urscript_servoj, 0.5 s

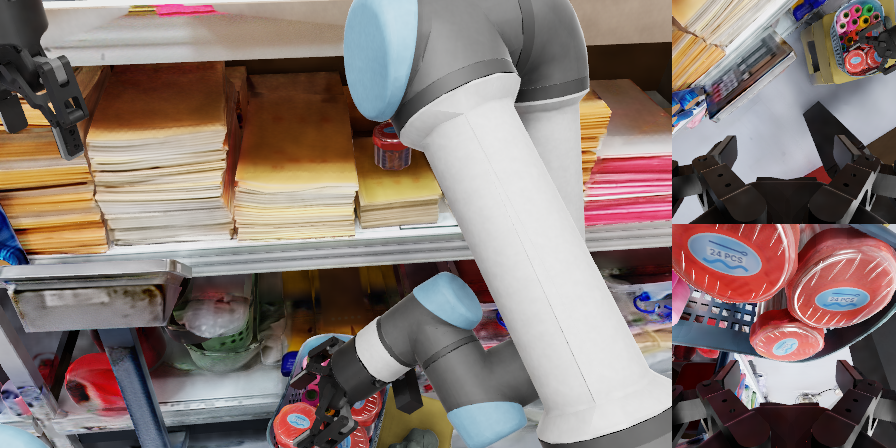R joints -161 -33 147 -222 -51 118, 241 78 -99, 3 67 -74, -100 4 0, 85. L joints -204 -116 115 -89 -90 18, 333 312 315, -1 1 -100, -66 -75 0, 85. Camera -204 88 625, 75 -11 -65, -14 -99 0
servoj([-2.8119, -0.5845, 2.5662, -3.8726, -0.8943, 2.0602]) # right
rq_move(0) # right
servoj([-3.5590, -2.0180, 2.0107, -1.5469, -1.5633, 0.3122]) # left
rq_move(0) # left

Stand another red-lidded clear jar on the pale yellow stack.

servoj([-2.8077, -0.5095, 2.5317, -3.9061, -0.9009, 2.0542]) # right
rq_move(120) # right
